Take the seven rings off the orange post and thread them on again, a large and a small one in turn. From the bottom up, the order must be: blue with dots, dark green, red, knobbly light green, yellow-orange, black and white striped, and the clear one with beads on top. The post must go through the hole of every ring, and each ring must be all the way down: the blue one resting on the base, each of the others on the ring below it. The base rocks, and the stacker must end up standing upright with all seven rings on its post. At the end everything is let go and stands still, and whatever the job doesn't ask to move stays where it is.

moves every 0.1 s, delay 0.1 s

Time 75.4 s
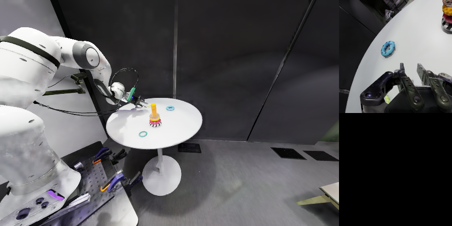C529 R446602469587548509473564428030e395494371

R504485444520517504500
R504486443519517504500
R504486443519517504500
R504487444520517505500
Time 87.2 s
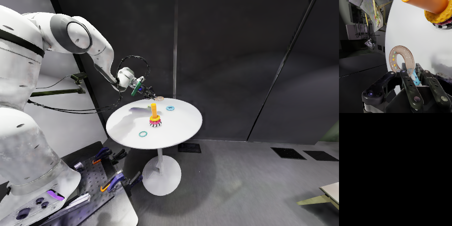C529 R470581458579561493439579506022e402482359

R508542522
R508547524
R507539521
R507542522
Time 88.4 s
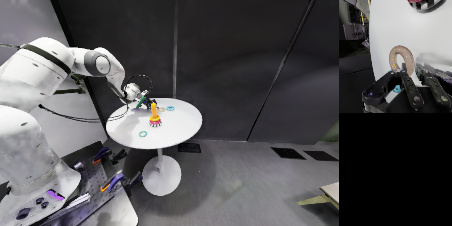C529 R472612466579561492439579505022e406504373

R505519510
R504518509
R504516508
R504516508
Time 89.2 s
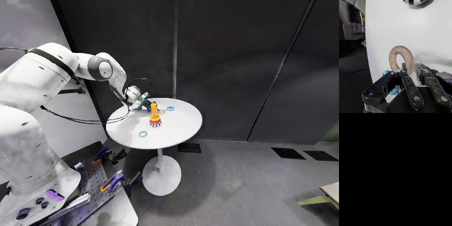C529 R472618467579561492440579505022e406508375

R504509507
R503508507
R503508507501501499514
R503508506501501499508
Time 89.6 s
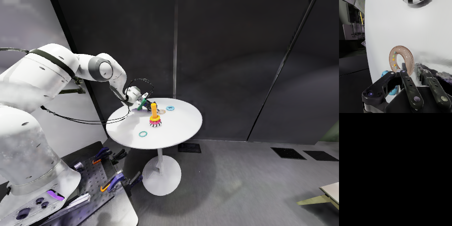C529 R473619467579561492440579506022e406510376

R503506504500501499508
R502503502
hold
hold
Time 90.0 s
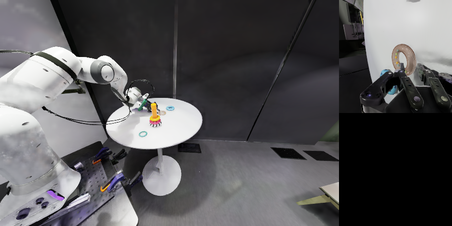C529 R473620469580560493440580507030e406512377

R499500497
R499500497
R499501497
R499501497
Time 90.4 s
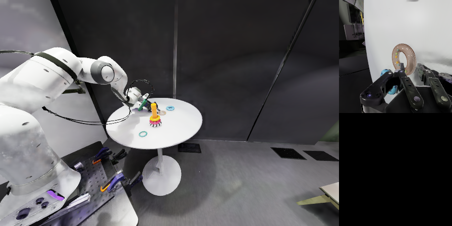C529 R474620469580560492441580507030e406513377

R499501497
R499501498
R499501498
R499501498
R499501498
R499501498
R499501498
R499501498
R499501498
R499501498
R499501498
R499501498
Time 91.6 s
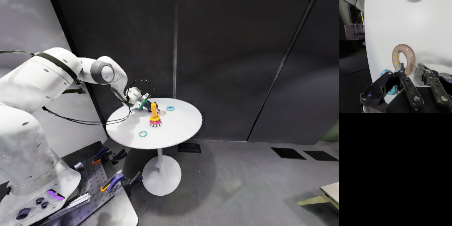C529 R474620469580559492441580506030e406513377

R499501498
R499500499
R499501498
R499501498
R493495499
R487489500
R473477497
R462465495
R462458484501499500500
R466455473501499500500
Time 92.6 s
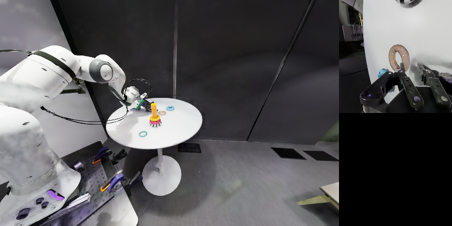C529 R466618468579561491439579506030e404509376

R473457464
R478461457502501501500
R479464453
R480467453503500501500
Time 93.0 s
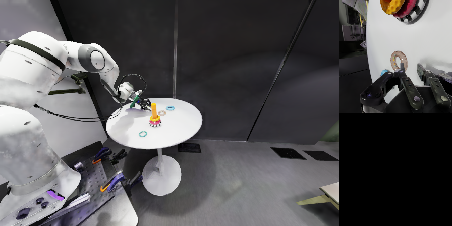C529 R458610461578562490438578504030e401497371

R483470451504500502500
R486474450504500502500
R489476449505500503500
R493479451505499503500
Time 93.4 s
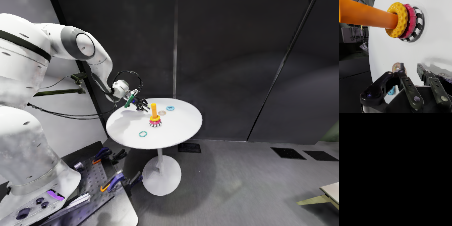C529 R453605447577563489437578504030e399485363

R496482455505499503500
R498484461505499502500
R499485469505499501500
R500487480505499501500
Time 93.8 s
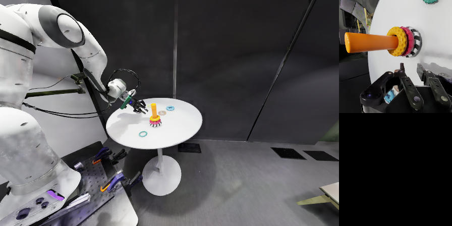C529 R451603434575566489435575504030e398477355

R501488486505499500500
R502488490505499500500
R503489492505499500500
R504489493505498500500
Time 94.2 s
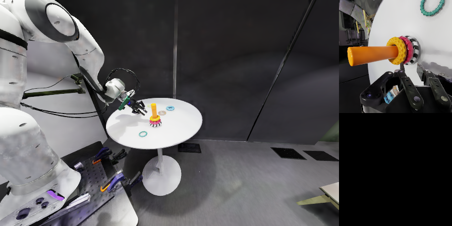C529 R451602428574566489434575505030e397473351

R504489494505498500500
R504489497505498499500
R504489497505498499500
R504489497505498499500
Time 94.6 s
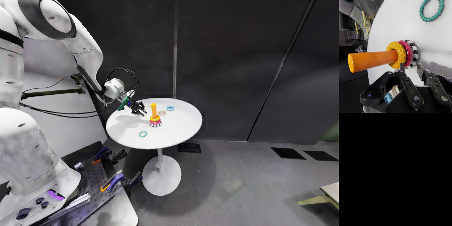C529 R451602425573567488433574505030e397472349

R505489499505498499500
R505489502505498499500
R505489504505498498500
R505489505505498498500
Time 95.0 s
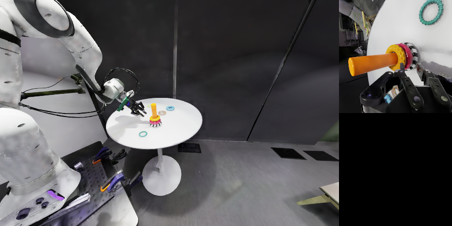C529 R450602423573568488432574505030e397471348

R505490506505498498500
R505489506505498498500
R505491505504498499500
R503493502503499499500
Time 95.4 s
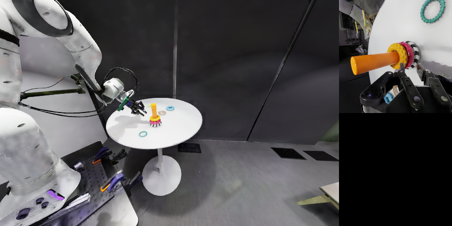C529 R451601424574567491433574506030e397471347

R502497501
hold
hold
hold
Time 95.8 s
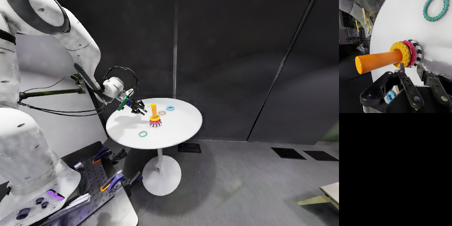C529 R452599424574567493434574507030e396470346

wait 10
R508507500
R515512499
R520516499
R521517499
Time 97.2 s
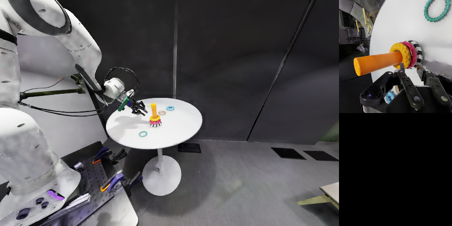C529 R454601423574566492434575507030e397470347

R518515501
R515512503
R512510505
R510508505
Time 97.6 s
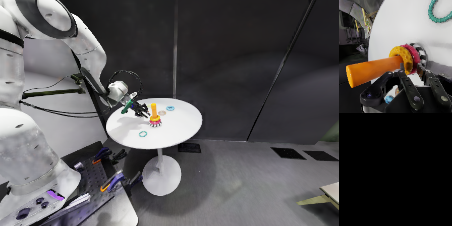C529 R459605422574567492434575507030e399472349

R510508505
R510507504
R510507504
R509506504
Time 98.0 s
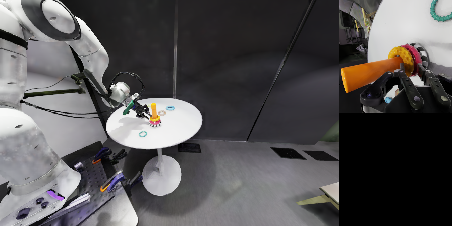C529 R461607422574567492434575507030e401474350

R506504504
R504503504
R503501505
R503500504
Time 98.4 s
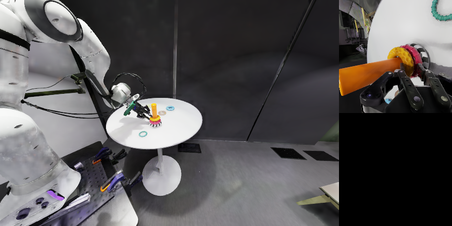C529 R462608422574567492434575507030e402474351

R503500504
R503500504
R503500504501500500471
R503501503500500501471
R501501501500500501473
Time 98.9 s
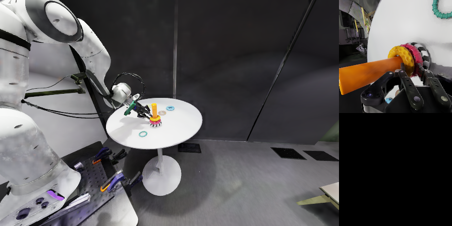C529 R462608422574567492434575507023e402475351

R500501500500500500482
R499500500500499500487
R499500500499499500487
R499500500500500500487
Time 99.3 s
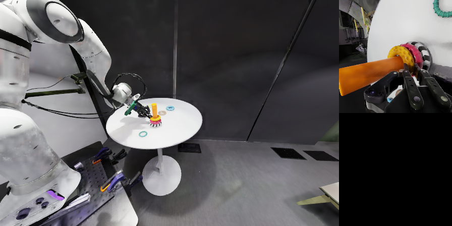C529 R463608423574567493434574507013e402475351

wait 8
R499493498
R499486497
R499475497
R499464496
R499447494
R498434491
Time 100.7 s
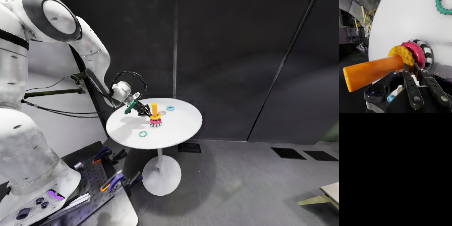C529 R463604425574567494434574508013e401473349

R496425487
R495422484
R494422482
R494424480497501501490
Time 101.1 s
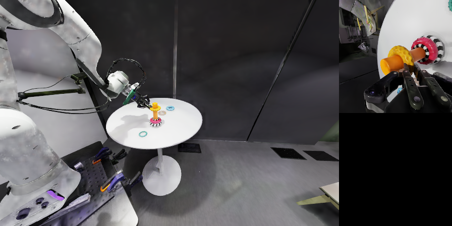C529 R464585426574567495434574509013e397466340

R494429489497500501490
R495433498497498501490
R496455513497496501490
R498474527497495501490
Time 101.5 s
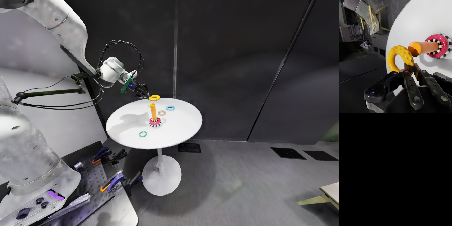C529 R464565427575566496434575507013e392461330

R500490536497495501490
R501499529497496502490
R502506534497496502490
R503509540497495502490
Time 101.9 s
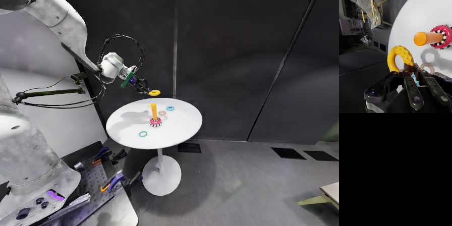C529 R463560436575566501434575503013e392462332

R503510547498494501490
R503508540498495501490
R503511542498494500490
R504514544498493500490
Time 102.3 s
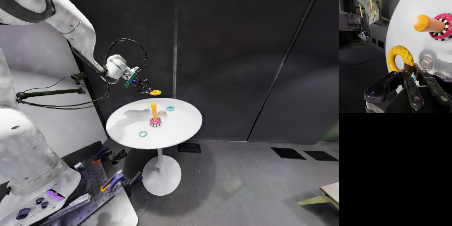C529 R464563446574567503433574499013e396466339

R504517548499492499490
R503514540499494499490
R503518539499493499490
R503521540499492499490
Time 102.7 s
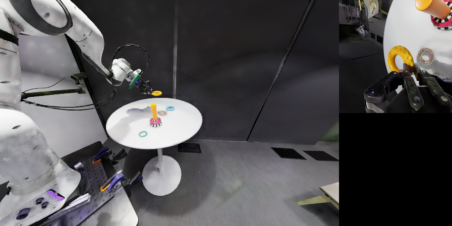C529 R465568457573568507433574495013e399471347

R503524543499491499490
R503520536499493499490
R503522536499493499490
R503524538499493499490
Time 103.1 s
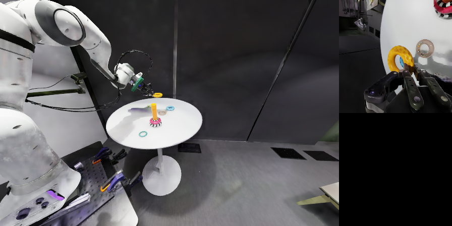C529 R465575466572568512433573491013e402477354

R503527541499492498490
R503522534499493498490
R504524535499493498490
R504525538499492498490
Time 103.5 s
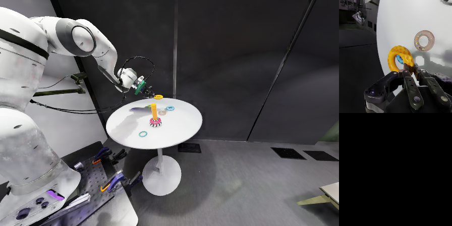C529 R466584475571568516433573487013e405484360

R504527542499491498490
R503521535499493498490
R503523537499493498490
R503524539500492498490
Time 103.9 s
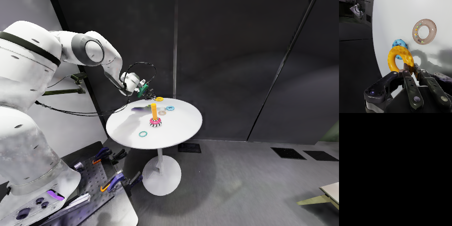C529 R466592483570569520434573483013e407493366

R503527543500491497490
R503521537500493497490
R503523538500493497490
R502524541500492497490
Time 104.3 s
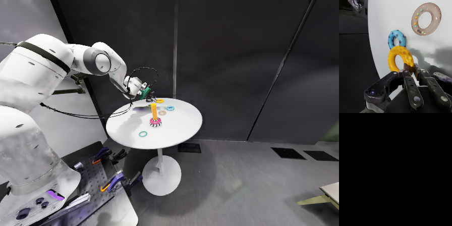C529 R467601491569569524435573479013e409502371

R502525542500491497490
R502527538500492497490
R502526533500493497490
R502522528500494497490
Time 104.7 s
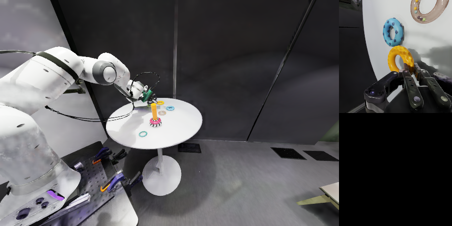C529 R468610499567569527436572475013e410514376

R500517523500495497490
R500512519500496497490
R498509516501497497490
R498506514501497497490
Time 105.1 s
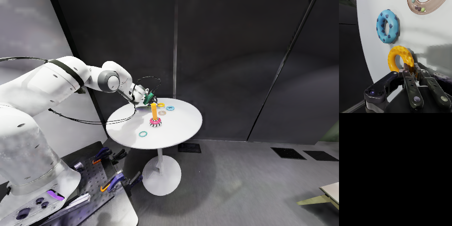C529 R468617502566569529436572474013e410522378

R497505512500497497490
R497502511500498497490
R497502511500498497490
R497502510500498497490
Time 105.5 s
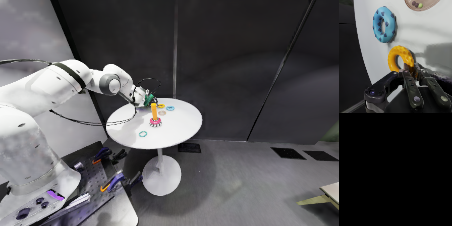C529 R469620503566569529436572474013e410526379

R497502509500498497490
R497500508500498497490
R497497508500498497490
R497496508500498497490
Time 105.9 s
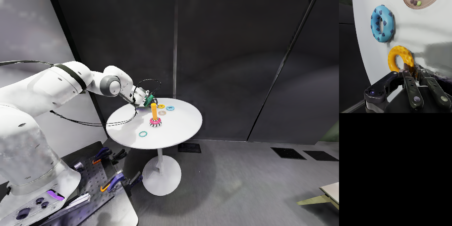C529 R469622503567569529436573474013e410528379

R497496508500498497490
R496497508500498497517
R496497507500498498517
R497498505500498499517
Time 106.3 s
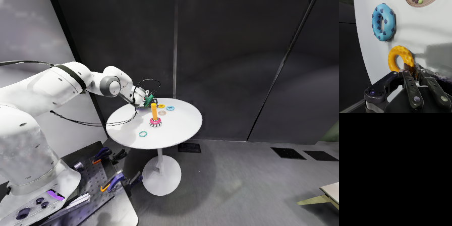C529 R468621504567568530438574474017e409529379

R500498502500499499509
hold
R501502499
hold
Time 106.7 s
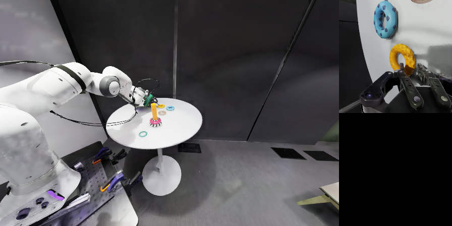C529 R468621505568567530439575473030e408529380

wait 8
R494495497
R489488494
R479476485499500500540
R470464475498500500540
R472460461491498498540
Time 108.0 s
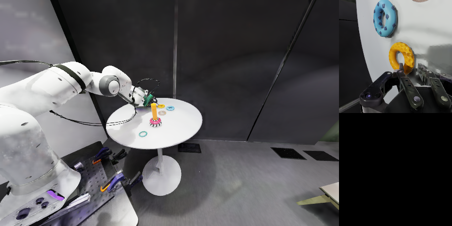C529 R465620506567567531439574472037e408527379

R478461449484495495533
R486465438479494493525
R489470432477494492516
R491475440481495494508
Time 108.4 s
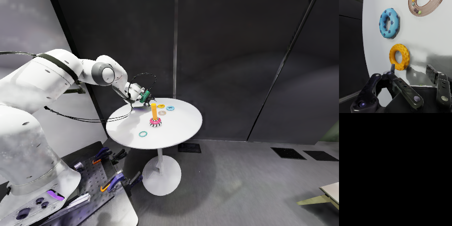C529 R460612498568568527444572459070e406513377

R491476439481495494500
R491476437479494493500
R493478445483496494500
R492477443482495494500
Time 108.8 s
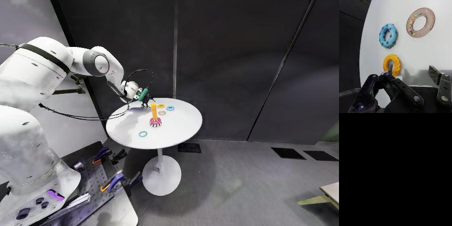C529 R458609486570568520451566443074e404502373

R491476440480495493500
R492478447483496494500
R491478445482495494500
R490478441481494494500
